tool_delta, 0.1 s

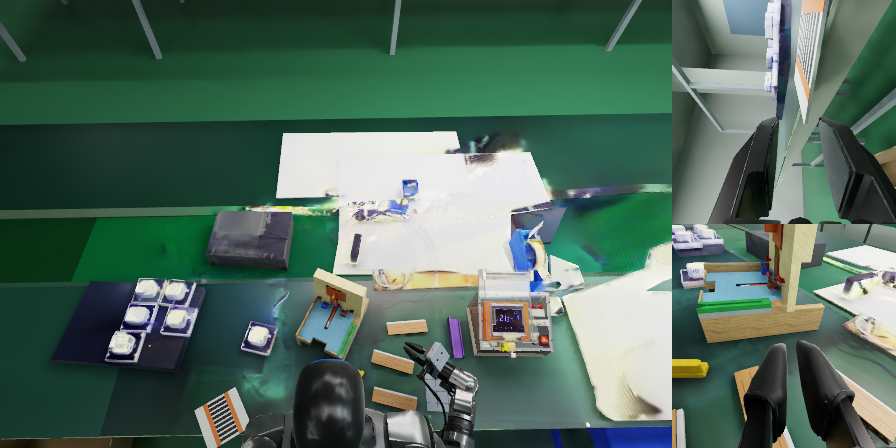R 182 1052 329, -77 18 61, 61 -5 79, 8. L -301 1164 72, -53 5 84, 8 100 -1, 26. Camera 1178, -1 82 57, 100 1 0

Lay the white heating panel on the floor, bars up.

R500500500500500500501 L508510500503503504499
